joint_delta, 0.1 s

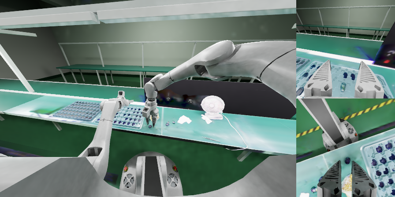R joints 20 -6 -134 -72 27 6 57, 270 -2 33, 0 0 -100, 52 85 0, 44. L joints 67 0 -1 -101 0 55 -1, 512 237 111, 89 0 -46, 1 -100 1, 119. Base. Camera -237 25 570, 87 -1 -50, -1 -100 0

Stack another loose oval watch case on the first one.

R511477488501447601488502
